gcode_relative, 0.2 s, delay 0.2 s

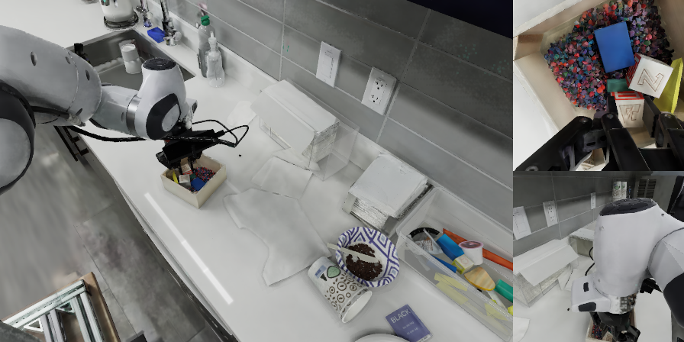R 455 332 41, 0 0 -100, -100 8 0, 29. Camera 268 -296 769, 37 53 -76, 82 -57 0

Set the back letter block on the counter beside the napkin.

G91 G1 X-9.6 Y-17.3 Z29.5 A0.1 B-0.1 C2.8 S0.0
